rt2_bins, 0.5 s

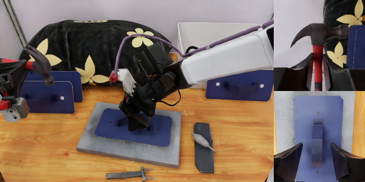R 261 12 63, 8 68 -73, 99 -14 -2, 65. L 283 298 236, 75 -66 -1, -1 -1 -100, 22. Camera -155 -23 549, 75 4 -67, 3 -100 -2

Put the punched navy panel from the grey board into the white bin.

0 128 128 129 128 128 128 80 128 128 128 128 128 128 255
